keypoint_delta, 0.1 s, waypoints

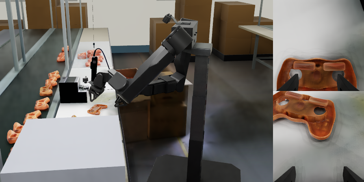R -126 768 1871, -81 59 0, 0 0 100, 55. L -266 722 1841, -38 92 12, 31 0 95, 46. Base. Camera 797, 0 34 94, 100 0 0

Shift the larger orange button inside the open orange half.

R499499500501500495501501504 L507505512502499508497500500 B500500499
